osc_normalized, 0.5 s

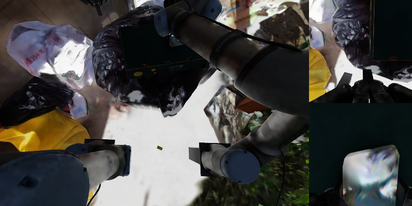R 614 -78 574, 0 9 -100, 47 -88 -7, 72. L 474 194 857, 0 8 -100, 24 -97 -8, 0. Camera 72 -2 1202, 27 3 -96, 3 -100 -2

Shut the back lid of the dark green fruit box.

[0.004, -0.001, 0.006, -0.004, 0.007, 0.000, -1.00, 0.000, 0.000, 0.000, 0.000, 0.000, 0.000, 1.00]
